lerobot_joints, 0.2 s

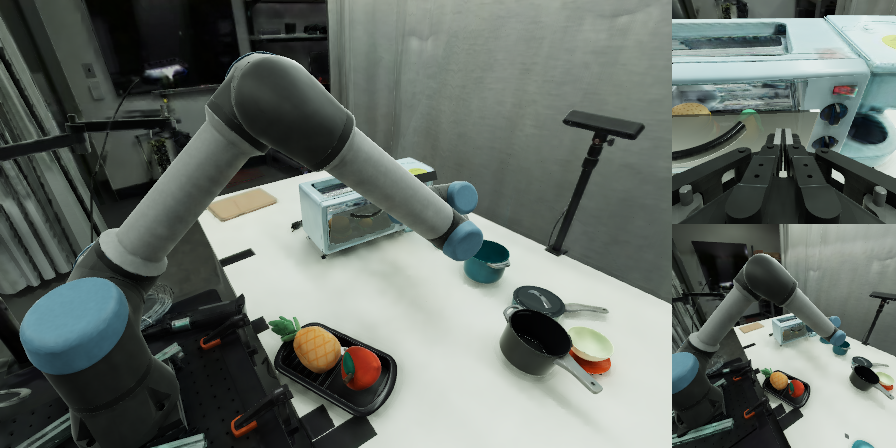R joints -191 -41 83 -127 -28 265, 755 206 162, 13 87 -47, 99 -15 0, 1. Camera 138 -467 628, 44 75 -50, 85 -53 -5
{"j1.pos": -191.4, "j2.pos": -41.4, "j3.pos": 83.4, "j4.pos": -127.0, "j5.pos": -28.3, "j6.pos": 264.6, "grip.pos": 2}

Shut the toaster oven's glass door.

{"j1.pos": -190.3, "j2.pos": -41.5, "j3.pos": 83.2, "j4.pos": -128.9, "j5.pos": -28.1, "j6.pos": 266.9, "grip.pos": 0}
